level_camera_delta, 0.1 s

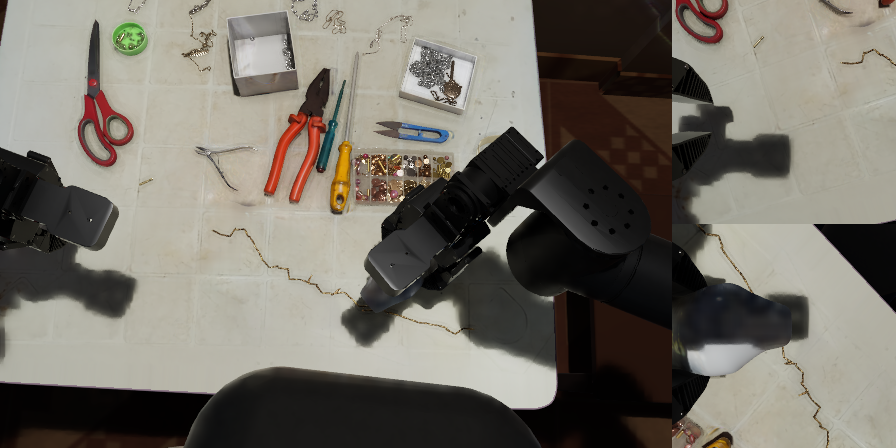R 94 791 136, -20 96 -17, -66 0 75, 55. L -326 736 169, -1 100 -1, -36 -1 -93, 24. Camera 863, 0 97 22, 100 0 0

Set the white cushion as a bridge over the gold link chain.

R473500496501481500493 L500500500500500500501
